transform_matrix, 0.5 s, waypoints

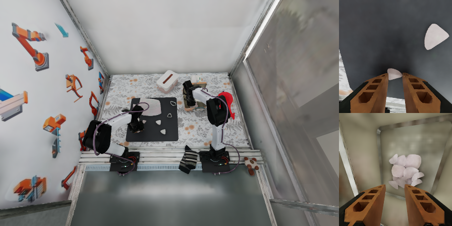R 426 -175 43, 32 -10 -94, -95 -9 -31, 35. L 192 228 14, -1 0 -100, 26 -97 0, 26. Camera -177 -15 954, 48 1 -88, -1 -100 -2
right matrix: 0.057 -0.946 0.318 0.426 -0.991 -0.093 -0.098 -0.175 0.122 -0.310 -0.943 0.043; gripper: 0.035
left matrix: 0.965 0.262 -0.008 0.192 0.262 -0.965 0.002 0.228 -0.007 -0.005 -1.000 0.014; gripper: 0.026

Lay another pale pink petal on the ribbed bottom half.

right gripper: 0.034
left matrix: 0.963 0.270 -0.008 0.191 0.270 -0.963 0.002 0.230 -0.007 -0.004 -1.000 0.023; gripper: 0.023
